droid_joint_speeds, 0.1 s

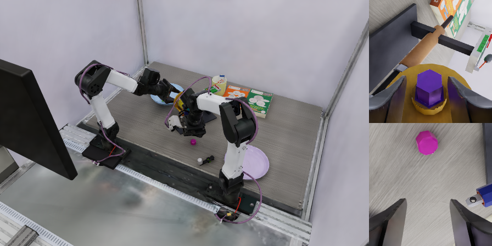R joints 56 89 64 -50 0 -74, 204 -60 102, 14 21 -97, 74 62 24, 46. L joints -16 82 37 13 11 -83, 361 126 137, 75 -43 -51, 44 -25 86, 40. Camera -623 -412 1006, 65 33 -69, 45 -89 0

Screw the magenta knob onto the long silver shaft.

[0.29, 0.43, 0.20, -0.14, 0.36, -0.15, 0.49, 0.00, 0.01, 0.00, 0.00, 0.00, 0.00, 0.55]
